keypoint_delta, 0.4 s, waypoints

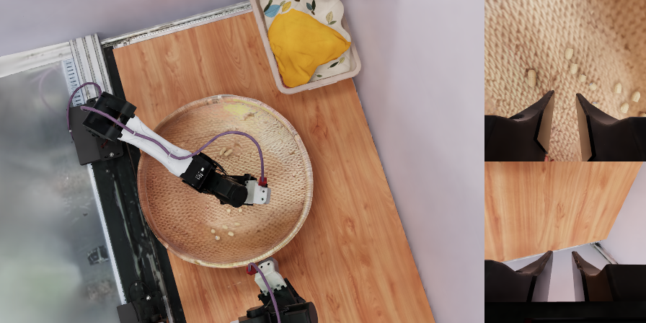R 159 1268 -158, 35 89 31, 79 -45 41, 23. L 27 1402 128, 63 77 -8, -13 0 -99, 27. Camera 1493, 2 99 16, 100 -2 0

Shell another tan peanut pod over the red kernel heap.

R501500500500499500500499500 L504539555513488495513488504
